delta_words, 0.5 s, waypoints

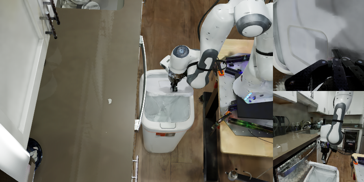R 207 1579 827, 0 100 0, 1 0 -100, 0. Camera 1403, 1 89 45, 100 -1 0

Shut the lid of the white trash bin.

R left 4 down 68 near 40 tipaway 0
